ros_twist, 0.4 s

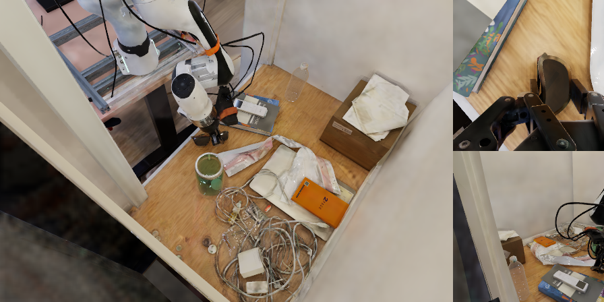R 491 10 32, 13 26 -96, 88 -48 -1, 40. Camera 917 -361 997, -34 32 -88, 67 74 2

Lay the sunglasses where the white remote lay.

twist: {linear: {x: 0.004, y: -0.002, z: -0.045}, angular: {x: 0.00, y: 0.00, z: 0.01}}
gripper: {position: 0.000}
